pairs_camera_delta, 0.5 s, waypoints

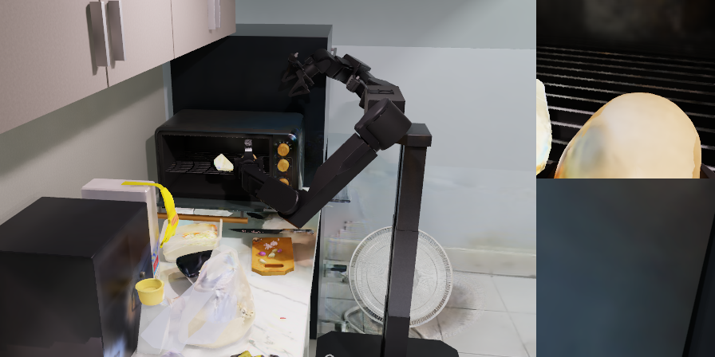R 76 -357 2076, -77 56 30, -23 -68 70, 99. L -78 -58 2054, -8 -22 97, 100 -3 7, 64. Camera 839, 0 -94 -34

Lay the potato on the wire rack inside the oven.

L: position x=-1 y=-3 z=+15 rotation rx=+0.1 ry=+0.0 rz=+0.4 grip=-40
